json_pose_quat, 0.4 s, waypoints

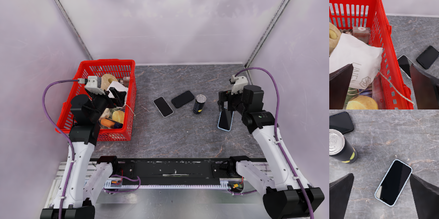R 302 -275 215, 84 10 -53, 17 -98 9, 84. L 300 262 294, 96 -23 -15, -20 -96 20, 84. Camera -109 17 851, 49 3 -87, 1 -100 -3
{"right": {"position": [0.302, -0.275, 0.215], "rotation": [0.004, -0.869, -0.097, -0.485], "gripper": 0.084}, "left": {"position": [0.300, 0.262, 0.294], "rotation": [0.141, 0.760, -0.013, 0.635], "gripper": 0.084}}

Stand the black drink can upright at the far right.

{"right": {"position": [0.321, -0.192, 0.198], "rotation": [0.061, -0.892, -0.156, -0.420]}}
